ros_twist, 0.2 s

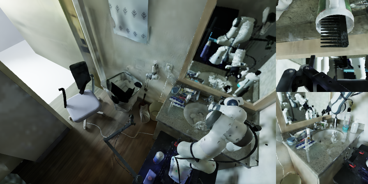R 669 -144 195, 71 -16 -69, 21 98 0, 87. Camera -342 254 1229, 51 31 -80, 52 -86 0

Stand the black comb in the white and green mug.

twist: {linear: {x: -0.102, y: 0.020, z: 0.168}, angular: {x: 0.01, y: -0.01, z: 0.01}}
gripper: {position: 0.088}
